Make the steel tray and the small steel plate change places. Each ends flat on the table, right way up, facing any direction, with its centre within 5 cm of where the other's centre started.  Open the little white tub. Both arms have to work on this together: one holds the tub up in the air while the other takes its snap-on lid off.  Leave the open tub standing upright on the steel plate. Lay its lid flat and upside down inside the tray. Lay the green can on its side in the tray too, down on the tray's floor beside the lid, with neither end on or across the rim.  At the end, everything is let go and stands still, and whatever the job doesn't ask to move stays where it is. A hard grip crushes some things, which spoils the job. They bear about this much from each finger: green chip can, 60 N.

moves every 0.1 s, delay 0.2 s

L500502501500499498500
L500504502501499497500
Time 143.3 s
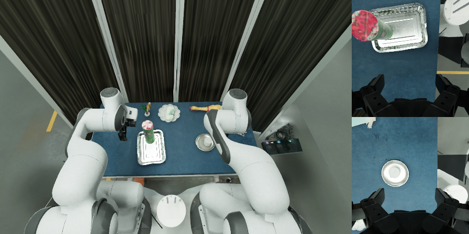C556 R564719373501600504497504400085e559639252 L434724373501600500500500400085e435638255

L501509504502498493500
L502513506502497490500
L502518508502496485500
L503521511503496483500
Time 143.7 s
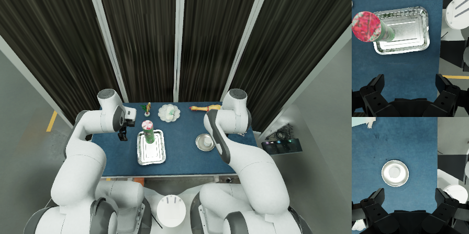C556 R564719373501600504497504400085e559639252 L435726374508600502503502400085e434638256

L504523512504495482500
L504524512504494482500
L504523512504495481500
L503523512505495481500
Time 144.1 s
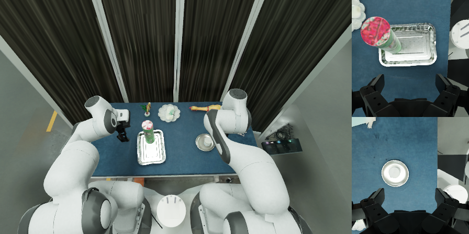C556 R564719373501600504497504400085e559639252 L435734378530595508511505401085e430636260

L503522512505494481500
L504522512504494481500
L503522513504495481500
L502522514504495481500
